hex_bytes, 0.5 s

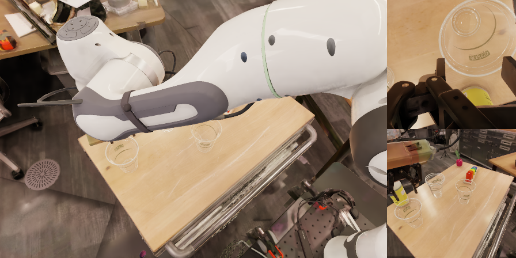R -190 607 363, -1 100 1, -92 0 -39, 56. Camera 768, 0 84 54, 100 0 0

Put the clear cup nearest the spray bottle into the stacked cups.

8738B38CE8008008005B8
